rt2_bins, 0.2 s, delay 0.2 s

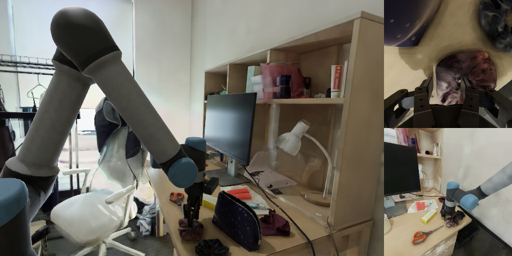R 507 44 30, 0 0 -100, -82 -57 0, 44. Camera 155 -498 451, 52 84 -13, 85 -52 2

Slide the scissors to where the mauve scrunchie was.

0 128 128 135 128 128 128 124
